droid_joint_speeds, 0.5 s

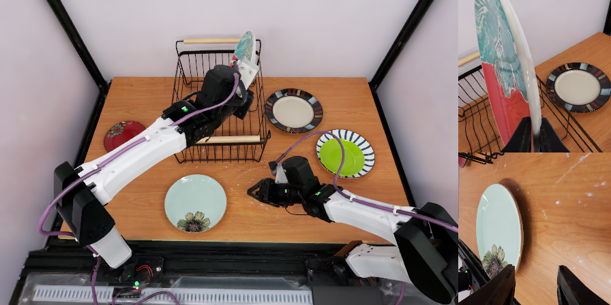R joints 36 74 26 3 -25 49, 211 -60 72, 26 72 -64, 8 -67 -73, 31. L joints -44 97 92 -20 -18 4, 404 -18 322, 84 -38 -40, -48 -86 -19, 5. Camera -121 2 851, 52 2 -85, 2 -100 -1

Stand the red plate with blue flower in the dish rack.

[0.02, 0.25, 0.18, 0.05, -0.26, 0.14, 0.65, 0.24, 0.45, 0.48, -0.10, 0.27, -0.37, 1.00]
